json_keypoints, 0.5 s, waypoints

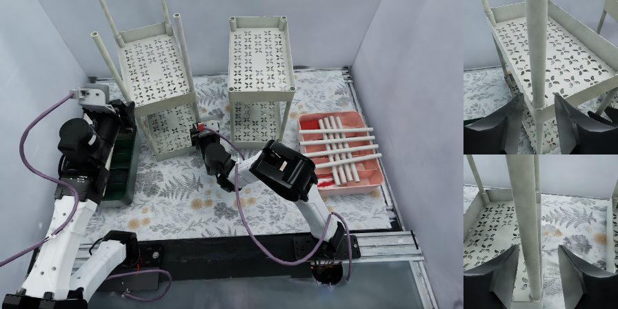R 399 78 138, 96 26 10, 26 -96 -4, 42. L 322 252 356, 99 -16 2, -16 -99 -1, 34. Camera -173 -25 929, 49 0 -87, -4 -100 -2
{"right": {"points": [283.9, 46.5, 126.6, 391.0, 107.4, 139.5, 407.3, 47.9, 137.1]}, "left": {"points": [203.8, 271.2, 354.4, 317.8, 224.9, 356.1, 326.6, 278.7, 356.5]}}

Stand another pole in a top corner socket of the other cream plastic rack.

{"right": {"points": [216.1, -8.3, 149.4, 330.2, 35.9, 136.7, 338.1, -18.0, 136.4]}, "left": {"points": [181.9, 223.4, 292.6, 288.9, 162.8, 297.2, 304.6, 214.9, 297.4]}}
